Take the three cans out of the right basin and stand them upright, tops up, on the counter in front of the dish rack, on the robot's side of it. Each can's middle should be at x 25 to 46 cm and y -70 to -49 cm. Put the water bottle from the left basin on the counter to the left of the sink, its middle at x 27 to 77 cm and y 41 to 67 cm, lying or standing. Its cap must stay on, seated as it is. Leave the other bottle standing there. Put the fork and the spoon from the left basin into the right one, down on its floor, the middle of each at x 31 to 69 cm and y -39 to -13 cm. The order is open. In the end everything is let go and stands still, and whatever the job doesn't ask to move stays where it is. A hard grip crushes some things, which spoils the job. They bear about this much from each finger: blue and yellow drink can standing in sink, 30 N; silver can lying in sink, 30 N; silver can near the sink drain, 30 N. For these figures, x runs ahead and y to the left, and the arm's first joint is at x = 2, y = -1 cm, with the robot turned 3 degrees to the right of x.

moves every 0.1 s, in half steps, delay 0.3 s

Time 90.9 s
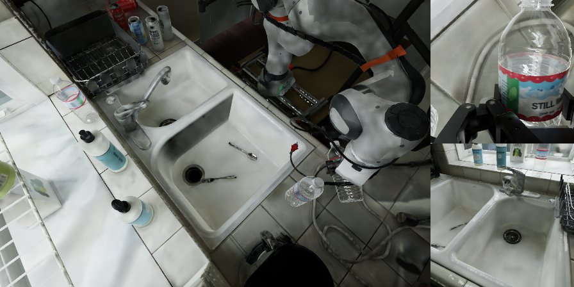C563 R606661306521598505597478509062e545568411

R501558462493496508490
R499554468493498508490
R497548473493498508490
R495542478493500510490
R492538482495500509490
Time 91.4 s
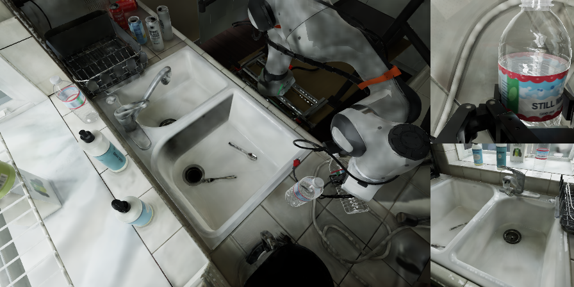C563 R608668301522598505597478513062e544573404

R492534482495500509490
R492532482493502510490e519500489
R492532482493502510490e520498491
R493528484493502510490
R492524486493500510490
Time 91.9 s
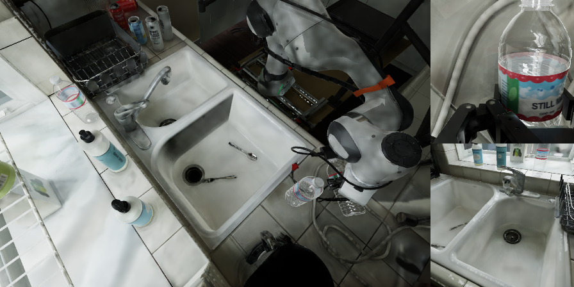C563 R609673301522597505596478514062e544576402

R492520486493500508490
R490518487493500508490
R491518489495500509490
R491518489495502509490
R491516491495502509524
